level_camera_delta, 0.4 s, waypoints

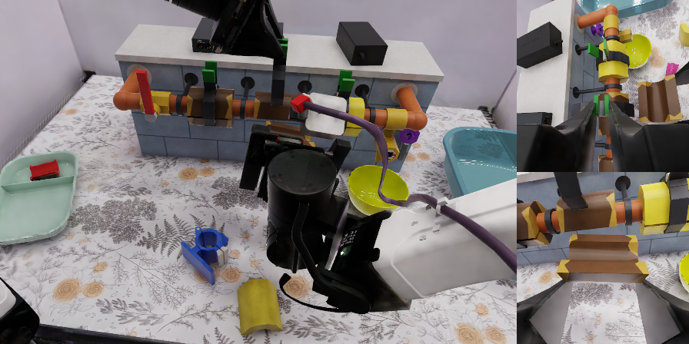R 52 335 384, 5 2 100, 99 15 -5, 70. L 35 196 451, 92 38 10, -6 39 -92, 14. Camera 519, 3 69 72, 100 -4 0

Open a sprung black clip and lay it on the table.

R606540448467501491460 L490504457479477504486
